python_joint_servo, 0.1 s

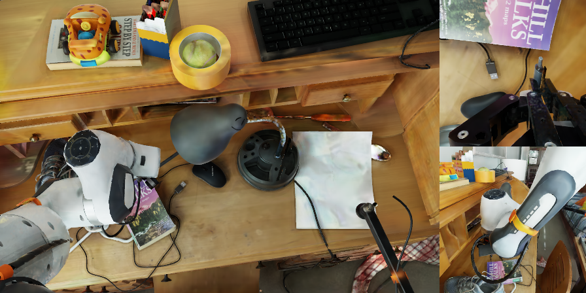R joints 55 39 -38 -124 25 162 55, 580 94 99, 19 -21 -96, 81 59 4, 12. Camera 244 -69 1115, 36 -1 -93, -4 -100 0
arm.servo_j([0.954, 0.689, -0.669, -2.170, 0.432, 2.831, 0.968])
arm.gripper.move(0.012)

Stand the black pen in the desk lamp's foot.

arm.servo_j([0.958, 0.678, -0.674, -2.176, 0.427, 2.826, 0.980])
arm.gripper.move(0.000)
